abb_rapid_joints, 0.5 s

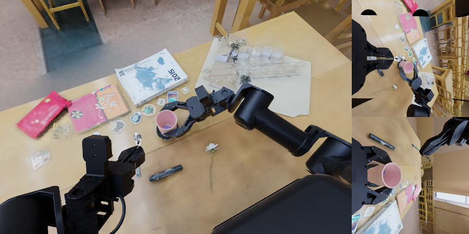R joints -10 -33 22 -107 -16 22 57, 437 -13 87, 16 90 -41, 99 -17 1, 77. L joints -60 80 -60 -147 121 40 46, 349 104 191, 49 -41 -77, -55 -83 10, 6. Camera 166 66 741, 39 -19 -90, -45 -90 0
T_ROB_R: MoveAbsJ [-9.9,-33.3,21.5,-107.1,-15.7,21.8,57.2], vmax, fine, tool0;
T_ROB_R: g_MoveTo 76.9;
T_ROB_L: MoveAbsJ [-60.3,79.5,-59.9,-147.3,121.5,39.7,45.9], vmax, fine, tool0;
T_ROB_L: g_MoveTo 6.4;

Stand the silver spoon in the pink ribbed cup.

T_ROB_R: g_MoveTo 36.5;
T_ROB_L: MoveAbsJ [-53.8,75.1,-62.2,-147.4,96.8,27.9,33.8], vmax, fine, tool0;
T_ROB_L: g_MoveTo 0.0;
